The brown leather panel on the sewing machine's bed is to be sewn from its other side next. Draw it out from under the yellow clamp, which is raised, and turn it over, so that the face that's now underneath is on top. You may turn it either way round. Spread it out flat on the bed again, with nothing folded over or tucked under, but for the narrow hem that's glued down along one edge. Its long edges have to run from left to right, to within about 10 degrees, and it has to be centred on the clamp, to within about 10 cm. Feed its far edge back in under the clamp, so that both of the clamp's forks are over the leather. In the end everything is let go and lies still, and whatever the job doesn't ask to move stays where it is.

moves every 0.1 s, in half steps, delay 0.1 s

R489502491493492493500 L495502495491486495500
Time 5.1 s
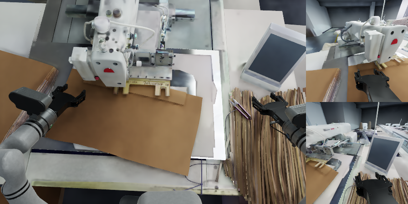C569 R592688329482555581598499522062e589678227 L431687336523557579595505469062e422676233

R480506482486482488500 L491506489485474490500
R475504479486478484500 L494504489483472492500
R473504477486478484500 L493504489483472490500
R468504474484478486500 L493502489483472490500
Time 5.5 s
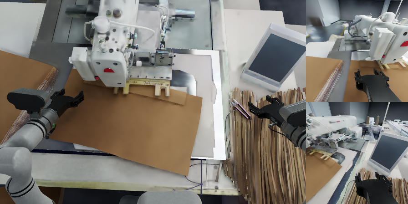C569 R588689325478564574594494534062e594675229 L428689333513565575599494488062e423675237

R468506474484480486500 L488504485481470490500
R466506472486480484495 L488504485483472492495
R462506469486478484495 L488504485483472492495
R459508467486478484495 L486506482483472490494
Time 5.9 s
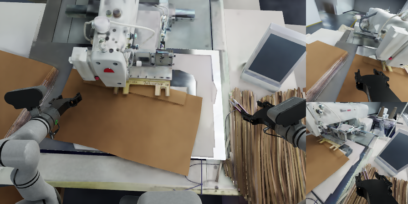C569 R580691319475575562587489548060e599670234 L425691330502574567598486512059e424673245

R459510465486478484500 L484506482483472490500e486476534
R452510460484478486500 L481510478481470490500e482474529
R448510458484478486500 L475510477481470492500
R446510457486478486494e517472526 L475510477483472492495
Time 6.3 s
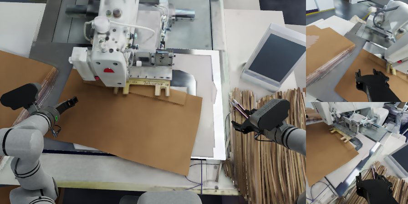C569 R571694311475584549577487563056e601666240 L422693325495583556591481536055e422669252

R446512457488480485494e521468523 L479512477483474492495
R466508470493486489500 L484508482489482493500e479482507
R464508470493486491500 L484508482489482493500e472482500
R453512462491484489500 L473514475485478494500
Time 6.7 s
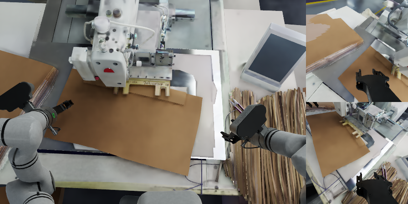C569 R561696303477590538568486572051e603662246 L419696321492589545582480554051e421666256

R455510465491486491500e508468533 L479512479487482496500
R455510465491486491494e511462537 L481510480489480493493
R457512463490482487494 L479514477487476492493e474480499
R458508469493484489500 L481512480487480494500e467478494
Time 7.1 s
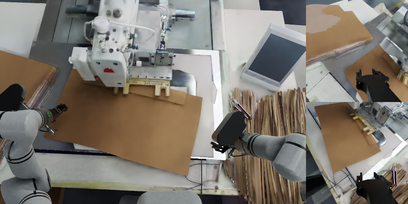C569 R552699294480594529559488580047e602657253 L415699316491593535571482568047e418663257

R455510465493484489500e478472545 L475512477487482494500
R448516460489482489500e474466550 L475516475485476492500
R460510473493484491500 L481514478487480494500
R460512473493486491495 L484514482489480493494e475480493
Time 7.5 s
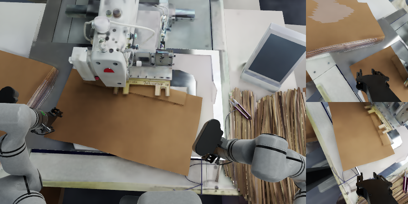C569 R543702287485597520549490587045e596652263 L411702311491597524559485579045e414660256

R452520460489484489495e455476544 L481520478487476492494e468478490
R457516467491486491500e469466538 L475516479487482496500
R460514473491486491500 L479518479487480494500
R458518469491486491500 L483520478487478492500
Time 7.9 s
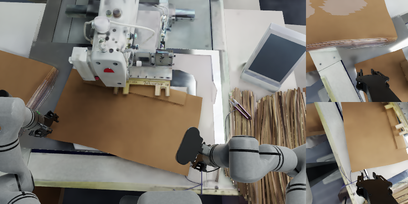C569 R534706280491599512540493592041e588648270 L408706307494599514546490588039e410657256

R457518465491486491500 L484516482489480493500e475478491
R475508481495492495500e479472521 L491508493494490497500e470476488
R480508486496492497494e488468520 L483506490496492499494
R485508490495492495494 L485508490494490499494
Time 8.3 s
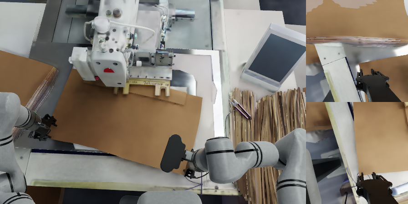C569 R528709274495600505532496595040e580646275 L406709304497600507536495593038e407654255

R480508484496494497500 L488510487494490497500
R482508484496494497500 L493508493496492497500e481482492
R486508488496496497500 L493506495498492498500e478480489
R487506490e487484510 L487504494498494500500
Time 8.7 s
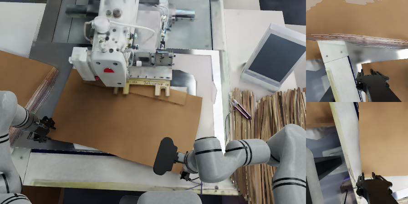C569 R525711272498600502528498596036e575644276 L405711302499600503530497595034e405652254

R489506489498496498500e489482509 L491504493496494499500
R489504495498494498500 L495506493496494499500
R489504493 L496504497498496498500e485482494
R493502493 L496502499e483480492
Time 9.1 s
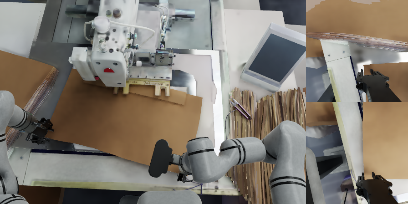C569 R522712270499600501526500597035e573642278 L404712301500600501526499597034e404651253

R498502496 L490498497
L496500499
hold
hold
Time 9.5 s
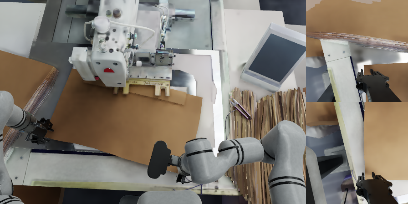C569 R522712270499600500525500597035e572643278 L403712301500600501525499597034e402649252

R501502494 L499502496
R503506490 L503506494
R503510492 L503510496
R500510498 L502512498e491492493
R500510500 L500512498e489488493
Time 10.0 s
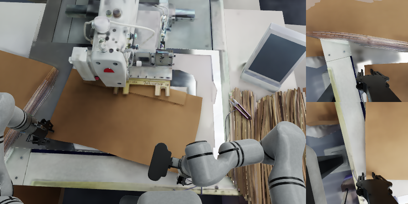C569 R522713268499600500525500597035e573644277 L404714300501600501525499597034e402649251

R500512500 L494508499
R500510500 L494508499
R500508500 L494506499
R500508498 L494504499
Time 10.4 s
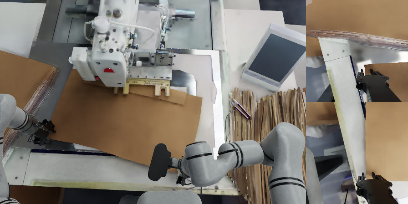C569 R522715268499600500525500597035e573645277 L404715300501600501526499597033e400648250

R500506498 L494502499
R500504498498500498465 L494500499498498502466
R500504498498500498465 L494500499498498502466
R499502496498498500479 L495500495498498502479
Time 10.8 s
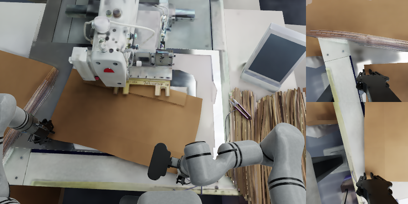C569 R522716268500600500525500597016e573645277 L404715300501600501525499597015e400648250

R502500502500500500492 L498498500500500500492
R502500502500500500492 L498500502500500500492
R502500500500500500492 L498500502500500500492
hold
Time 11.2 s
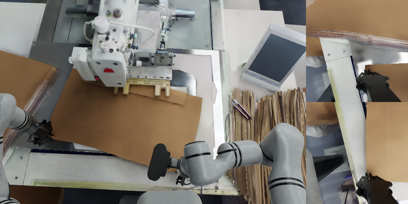C569 R522716268499600500525501597009e573645277 L403715300501600500525500597009e400648251

R500504500 L500500500
R500506500 L500504500
R502508500 L500506500
R500500500 L500500500
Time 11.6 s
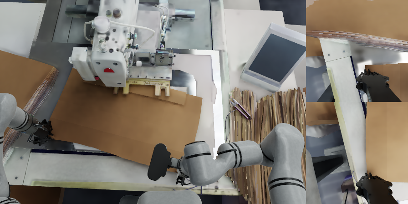C569 R522717268499600500525500597009e573645276 L403715300500600500525500597009e400648251

R500500500
hold
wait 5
R506466503500498500492 L503474492500498500492
R513432506502494500492 L504448483500496500492
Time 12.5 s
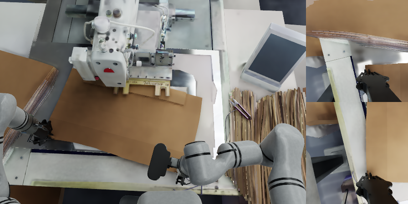C569 R522716268499600499525501597009e573644277 L403714299501600500524500597009e400648251

R521410520502490500492 L509422475500492502492
R528402527498486500492 L514408466498488502492
R534402532494486501492 L521402463494488503492e477432511
R537402534492486501492e543408507 L525402460490486503492e471404508
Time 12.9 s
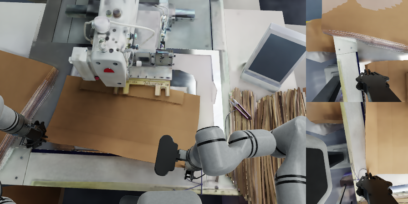C569 R527698272500600498516502599009e576633280 L406698293500600498515502599009e398641252

R530400528490488503492e536402501 L520396465488490504492
R521394523490492503492 L516394468488492504492
R516396502490496501492 L513394464490496501492
R510398487490496503492e507416489 L507394459492498501492
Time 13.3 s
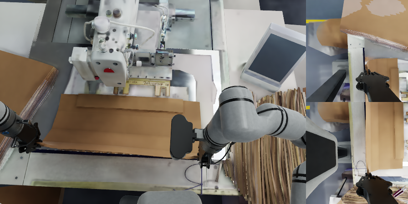C569 R534677276500599489507511599009e581616280 L411678285500599489507511599009e394620253

R503398473490496503492e504410483 L501396458490498503492
R498398466492502501492 L495398458490498503492
R496404456494502501492 L493400459494498503492
R498410454494500501492 L494404456494498503492
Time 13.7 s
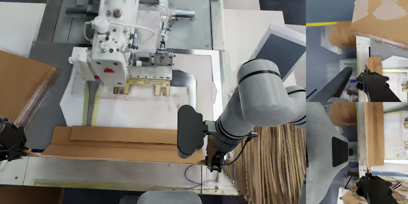C569 R534657269499598481506519598009e580601277 L412658275500598480506520598009e396597248

R498416450492498501492e496426470 L494410452494498503492
R499418448494500501492e497424464 L494414454498498502492
R502476486 L499472490504500501492
R507536519506498499492 L504528530512502500492
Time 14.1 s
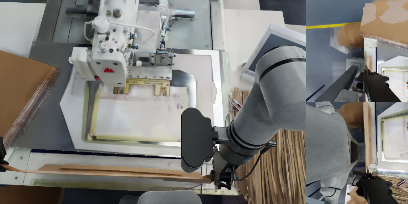C569 R533642260498597476505524597009e579589273 L411642266499597475505525597009e403580240

R505558540508500497492e522512499 L501556540508500501492
R504554546508500499492e520506497 L499556538504498501492
R505534536506504499492 L500540528
R505532536506502499492 L500538532504500499492e502504516
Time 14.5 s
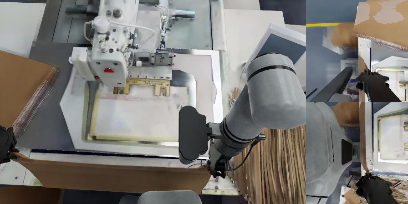C569 R534652267499598481505519598009e582591273 L412651274499598482505518598009e403580240

R504540548508500499492 L500544546506500499492e503506520
R506542548506502499492e508508501 L502540550508502499492
R504538550508502499492e508504499 L503540552508502501492
R506536560510502499492 L501542554508500501492
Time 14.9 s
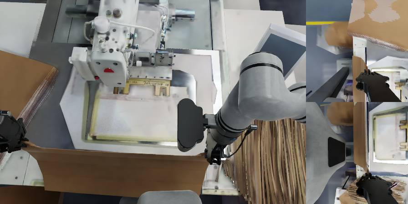C569 R534660276499599486505514599009e583594274 L412659283500599487505513599009e403582243

R505536556510500499492 L501542552506500499492
R505538554510502499492 L501544552506500499492
R505540558510502499492 L501546556508500501492
R505540556508502499492 L503544554508500501492
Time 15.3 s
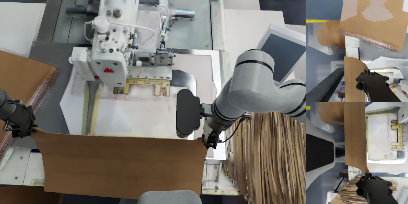C569 R535667288499600494505507600009e583597275 L413666295500600494506506600009e403586249

R505540554508500499492 L501544552506500499492
R503542556508500499492 L501548552506500499492
R505542554508502499492 L500548550506500499492
R505544552508502499492 L502548548506500499492
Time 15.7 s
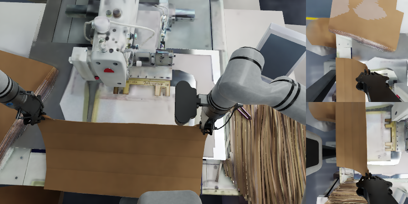C569 R536675300500600500505500600009e582602277 L413675307500600500506500600009e403591255

R505546554508502499492 L500552550506498501492
R505544552506502499492 L502550548506500501492e502544532
R504544550506500499492 L502550548506500499492e504546532
R504544548508500501492 L499554542504498499492
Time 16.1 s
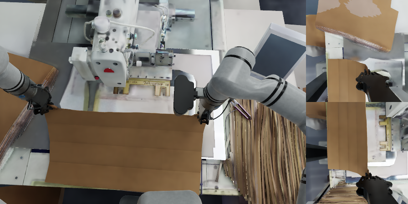C569 R536684311500600505505495600009e581607279 L414683319500600506506494600009e404597261

R503538540506502499492 L501546538504500499492
R504526528 L501532526
R501520524504500499492 L501528520502500500492
R501520524e498522502 L500526518
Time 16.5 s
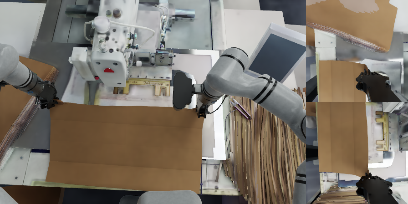C569 R537691319500600508505492600009e579611280 L414691326501600509506491599009e405603266

R503518520504502499492 L500524516502500500492
R502516514 L500520512
R500512514 L499518510
R502510514502500502492 L499516508502498502492
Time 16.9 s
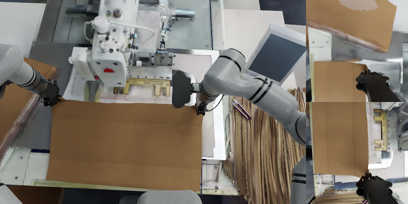C569 R537695322501599510505490599009e578614281 L415694329501599511506489599009e406605268

R502510514 L501514510
R502510514504500499492 L499514508
R502508512 L499514508
R501504506 L501508504
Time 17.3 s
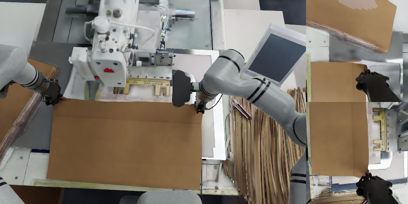C569 R537697324500599512505488599009e578615281 L415696331501599512505488599009e407607269

R502502504 L500504502
hold
hold
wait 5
R502522514508502499492 L499524510508500499492
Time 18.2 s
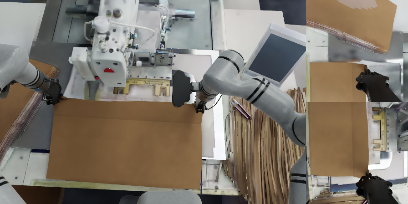C569 R537697325500599512505488599009e578616281 L415697332500599512505488599009e407608269

R501544524514502500492 L501546522514500498492
R499552520510498501492 L498554516510500499492
R498548518508500501492 L500552514508500499492
R500540518508500499492 L500544514506500499492
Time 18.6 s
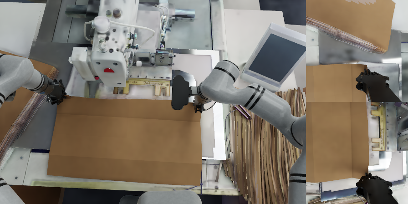C569 R537705329501598520505480598009e579620281 L415705337501598520505480598009e405611268

R499534520506500499492 L500538516506500499492
R499522526506500501492 L499526524506500499492
R500514530508500501492 L500518528506500499492
R501506538508500499492 L503508536508498499492
